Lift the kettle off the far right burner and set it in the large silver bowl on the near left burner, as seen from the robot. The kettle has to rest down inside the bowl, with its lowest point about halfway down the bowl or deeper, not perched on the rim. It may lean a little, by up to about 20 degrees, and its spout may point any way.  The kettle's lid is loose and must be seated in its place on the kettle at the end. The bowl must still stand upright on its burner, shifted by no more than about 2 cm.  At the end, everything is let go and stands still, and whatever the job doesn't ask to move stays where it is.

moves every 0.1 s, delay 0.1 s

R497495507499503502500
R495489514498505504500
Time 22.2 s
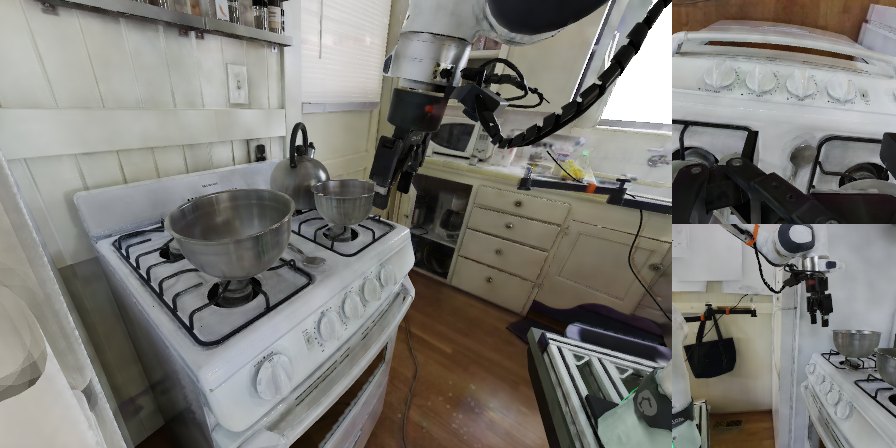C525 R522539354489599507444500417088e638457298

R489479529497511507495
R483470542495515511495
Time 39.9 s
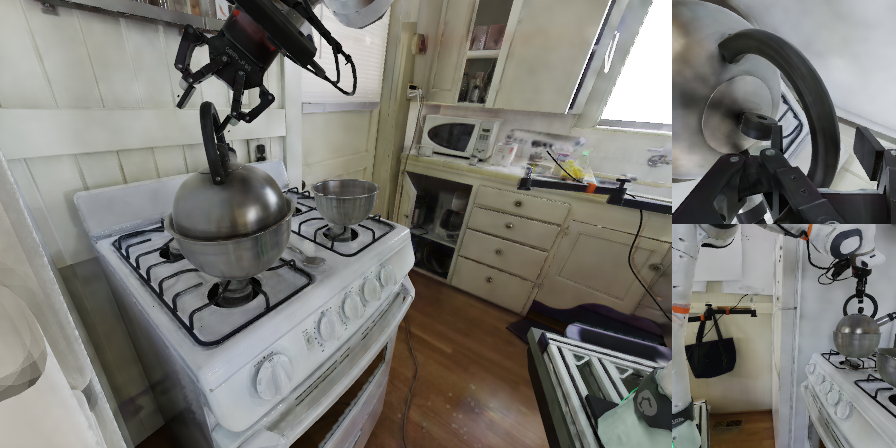C525 R446511362439579489423438484055e594465317

R498498500
R503492501
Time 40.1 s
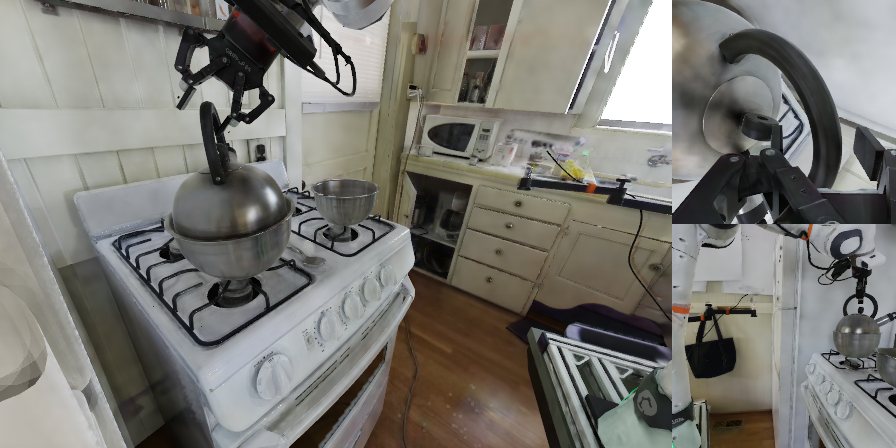C525 R446511362439579489423438484055e594465317

R508486502
R519472504500500500532
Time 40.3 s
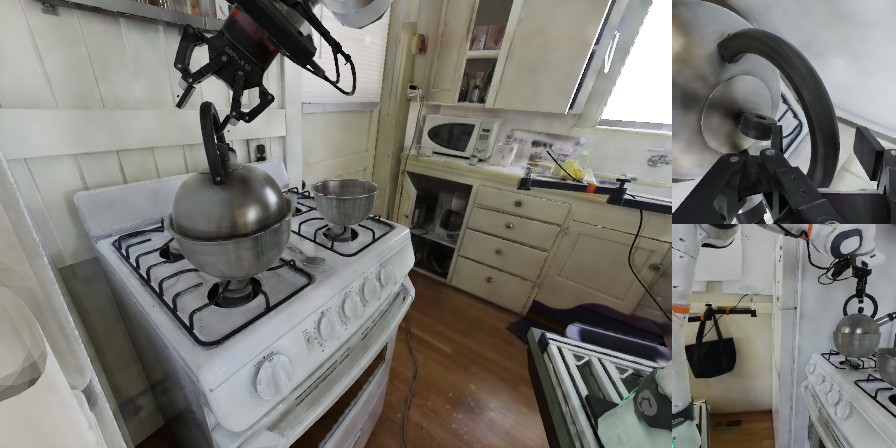C525 R446510362439578489423438484055e594465317

R530460505500500500532
R539449506500500500529
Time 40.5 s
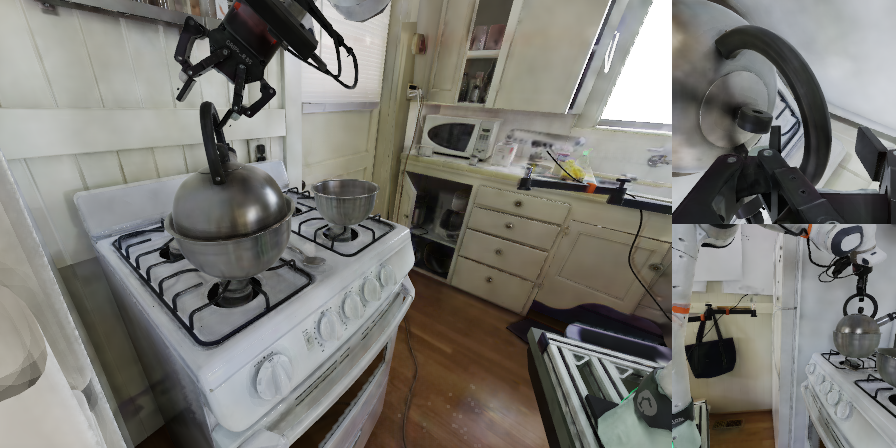C525 R447507363439578489423438484062e595465317

R543444505500500499520
R540450504500501499511
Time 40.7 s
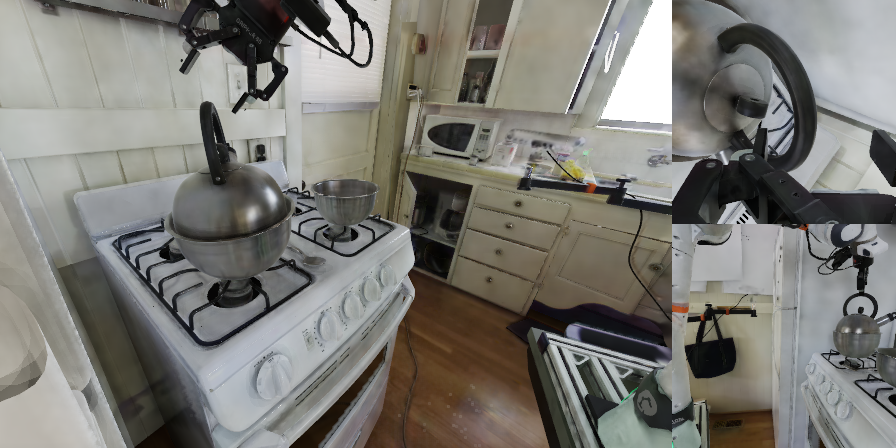C525 R452499364438578488424437484081e598463317

R535459503
R525473502
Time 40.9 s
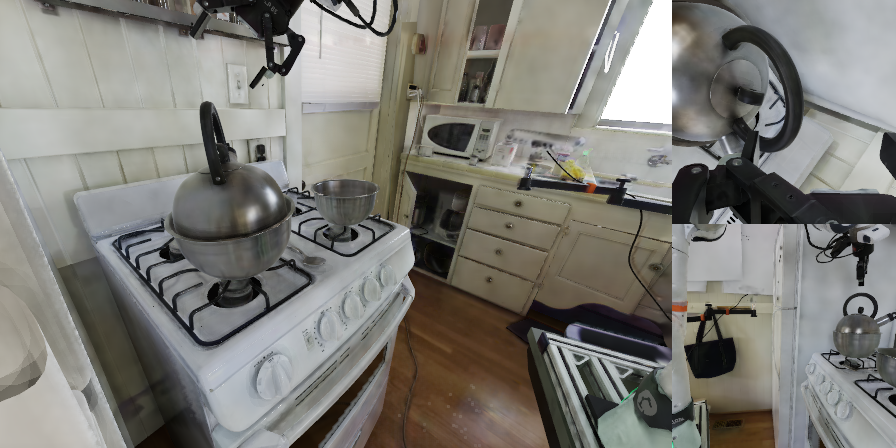C525 R457491365438577488425436484087e602462316

R518483502
R512493502500502497500
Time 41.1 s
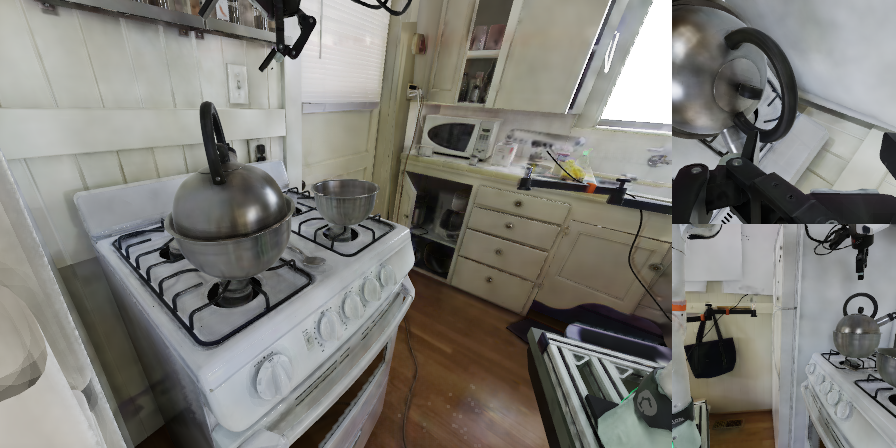C525 R460486365437577488425436483087e605461315

R508498503500502497500
R507500503500502498500
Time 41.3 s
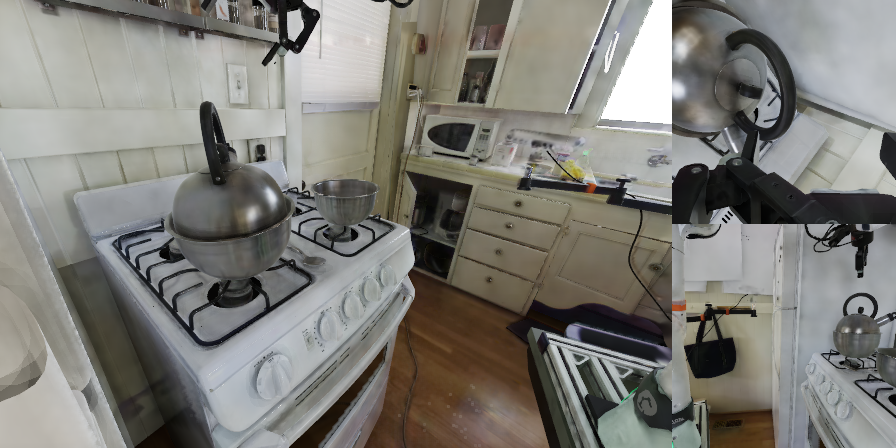C525 R461485364438577488425437483087e605461315

R506500503
R506500503
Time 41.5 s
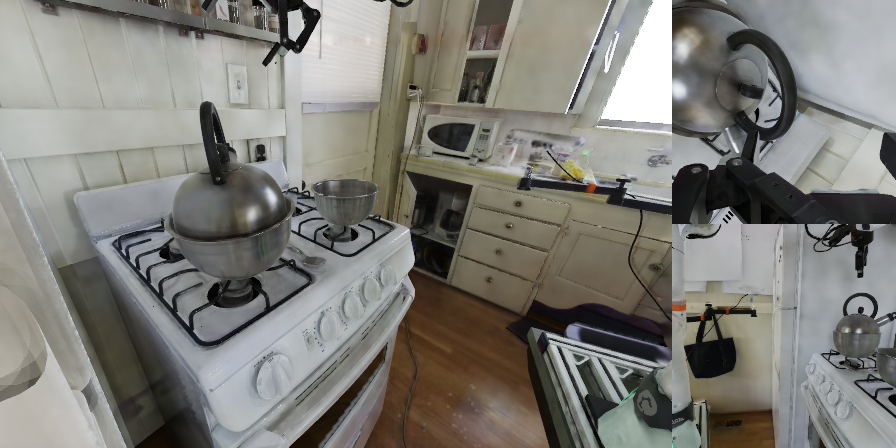C525 R461485365438577488424437483087e605461315

R506500502
R505500501
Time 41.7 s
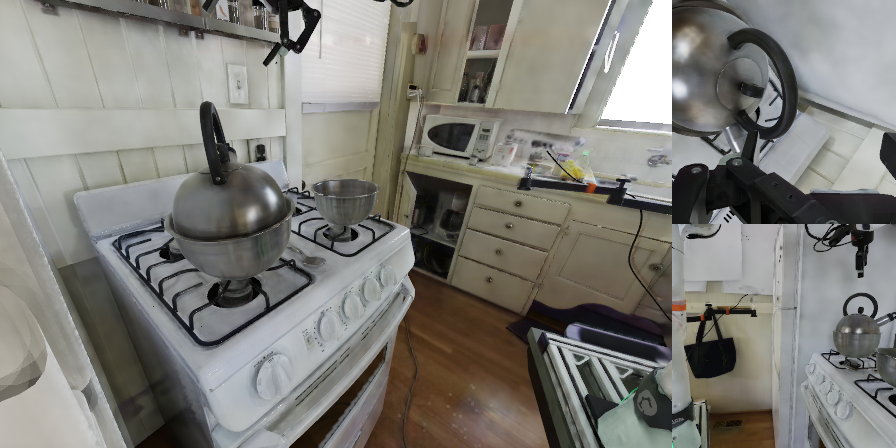C525 R462485365438578488424437484087e605461315

R504499500
R503499499
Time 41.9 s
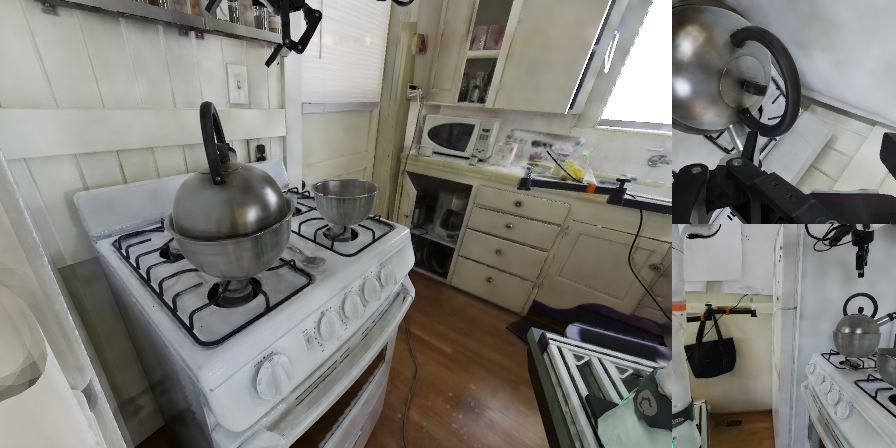C525 R462485366439578489424438484087e605461315

R502499498
R501500498
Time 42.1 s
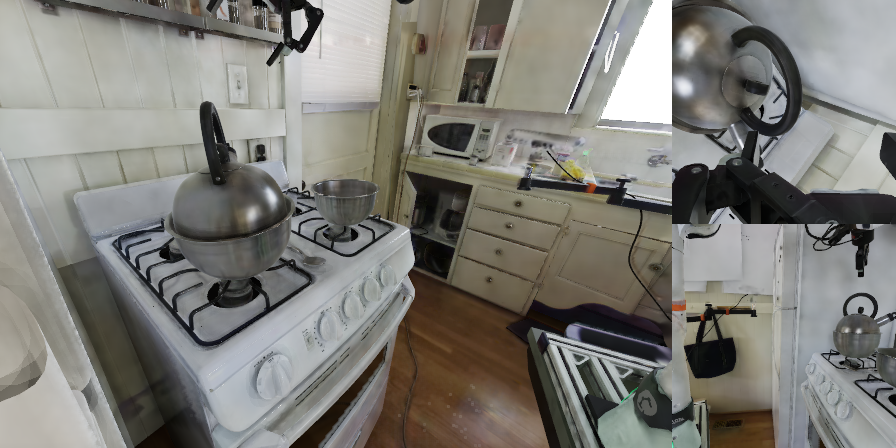C525 R463485366439578489423438485087e606460315

R500501498
R500502499
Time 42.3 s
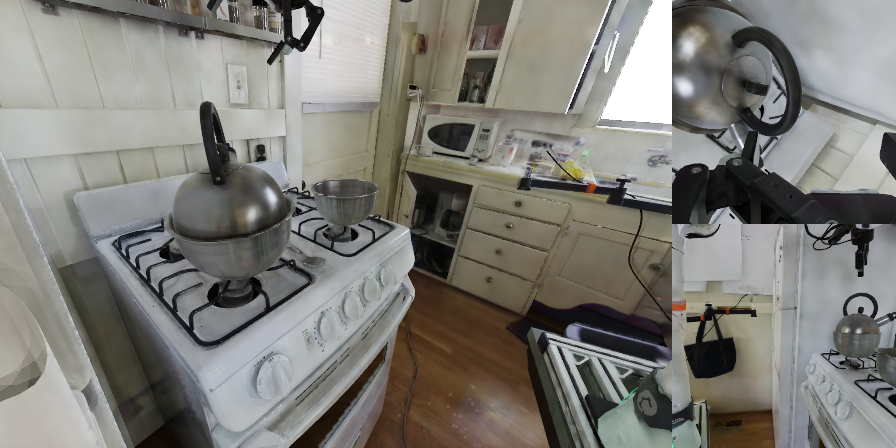C525 R463485365439578489423438485087e606460315

hold
hold
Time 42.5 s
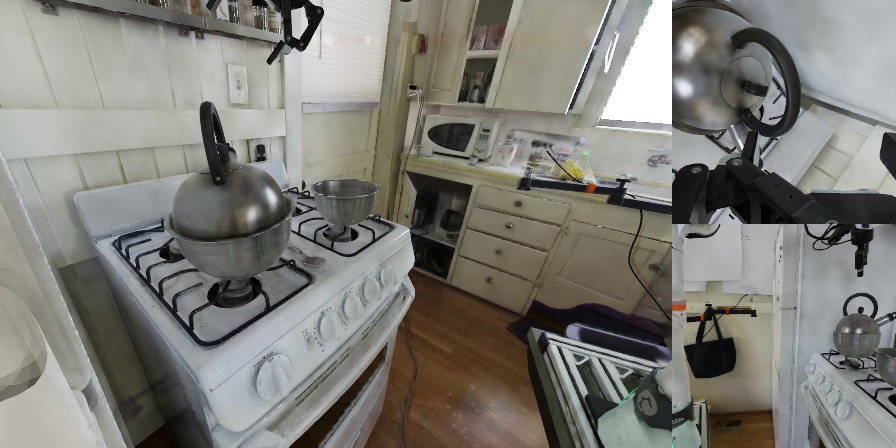C525 R463485365439578489423438485087e606460315

hold
hold
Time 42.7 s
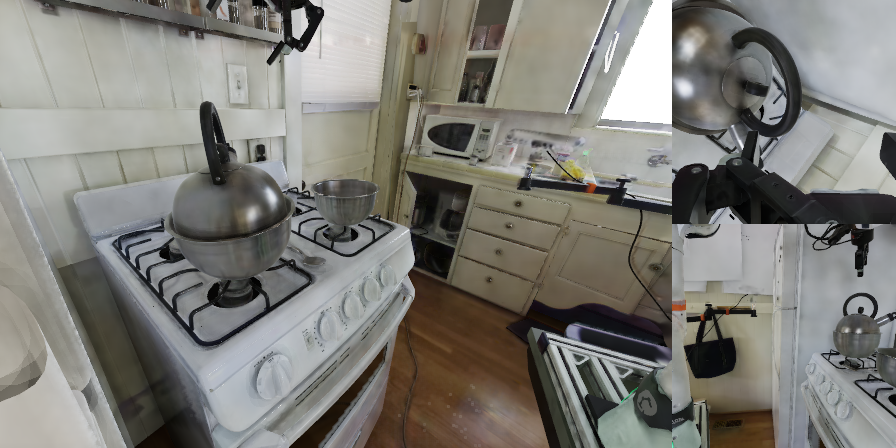C525 R463485365439578489423438485087e606460315

hold
hold
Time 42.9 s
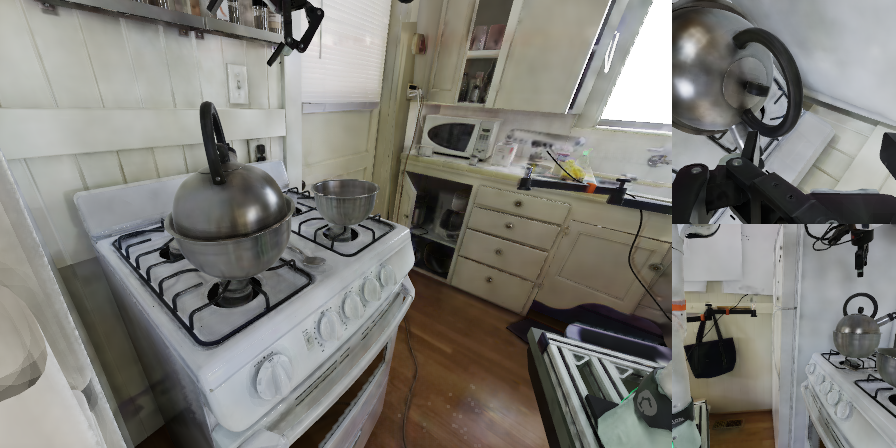C525 R463485365439578489423438485087e606460315

hold
hold
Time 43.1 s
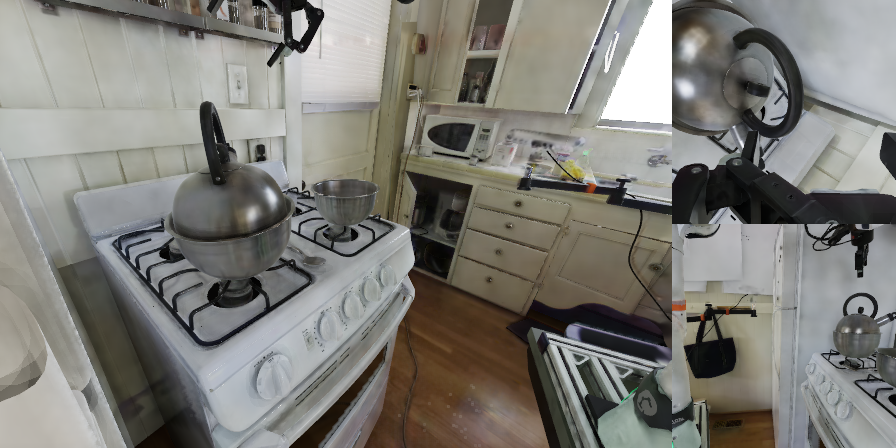C525 R463485365439578489423438485087e606460315

hold
hold
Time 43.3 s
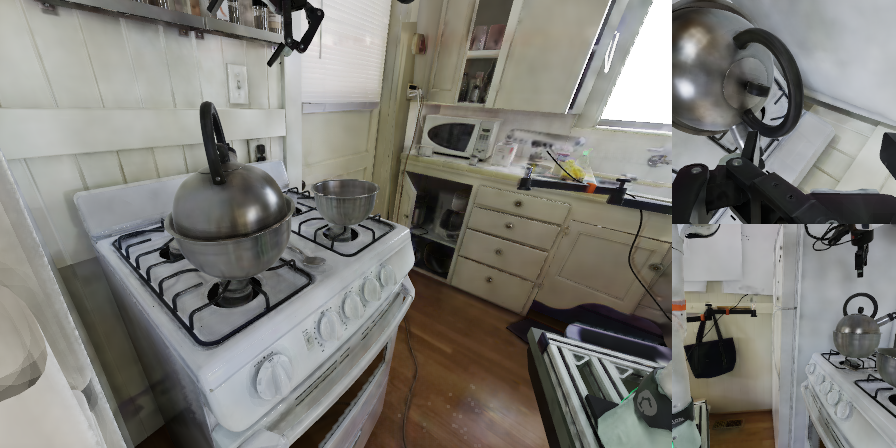C525 R463485365439578489423438485087e606460315

hold
hold
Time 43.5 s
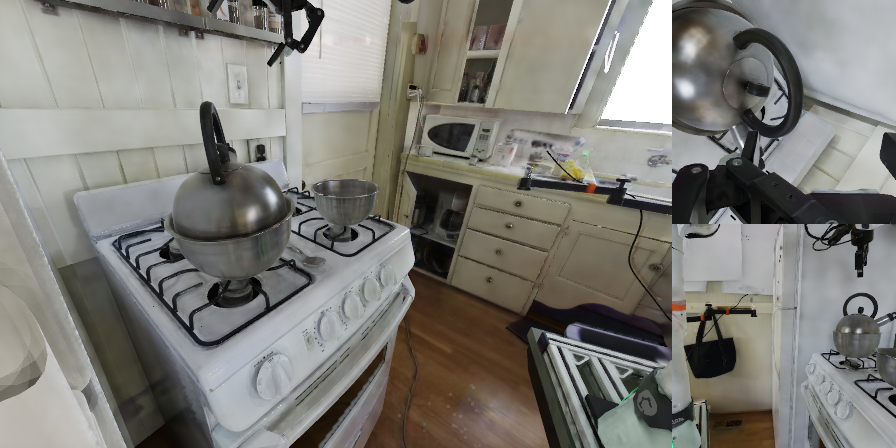C525 R463485365439578489423438485087e606460315

hold
hold
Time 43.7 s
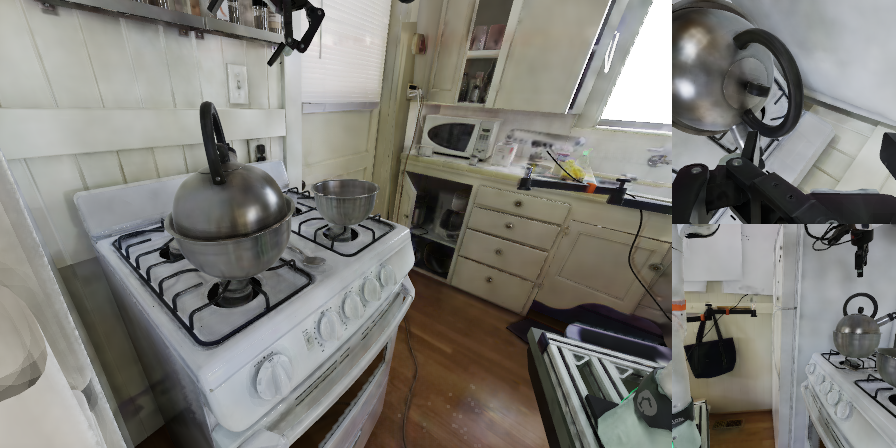C525 R463485365439578489423438485087e606460315

hold
hold
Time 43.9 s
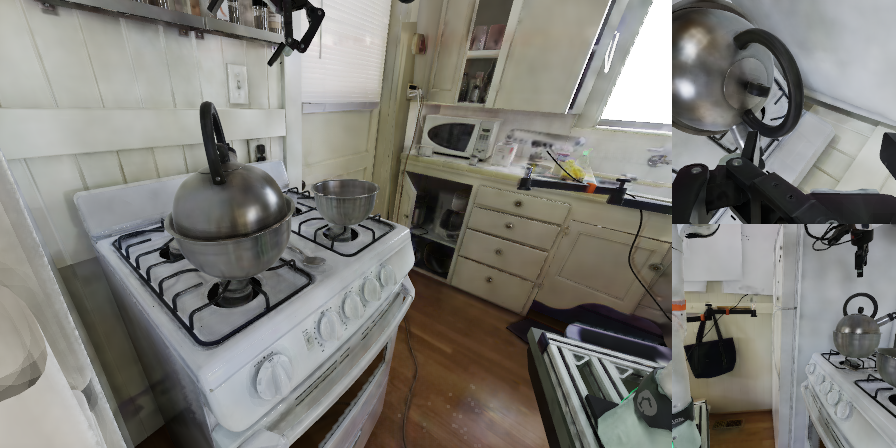C525 R463485365439578489423438485087e606460315

hold
hold
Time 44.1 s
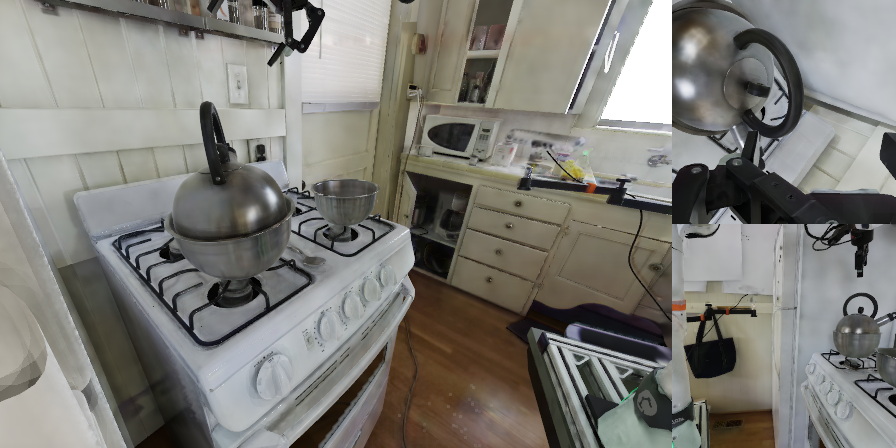C525 R463485365439578489423438485087e606460315

done
